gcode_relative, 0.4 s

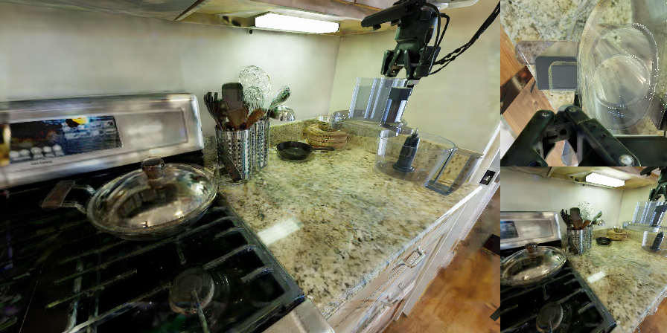R 509 -85 297, -1 1 -100, 91 -41 -1, 65. Camera 199 507 365, 78 -42 -46, -47 -88 0

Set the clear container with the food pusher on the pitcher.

G91 G1 X-20.0 Y-104.7 Z-6.1 A0.1 B0.1 C11.4 S24.4
